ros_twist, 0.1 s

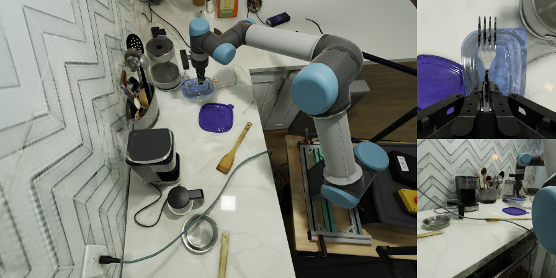R 651 -379 134, 1 0 -100, 29 -96 1, 7. Camera 567 362 962, 2 -46 -89, -100 -7 1

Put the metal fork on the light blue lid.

twist: {linear: {x: -0.003, y: 0.003, z: -0.045}, angular: {x: 0.00, y: 0.00, z: 0.00}}
gripper: {position: 0.000}
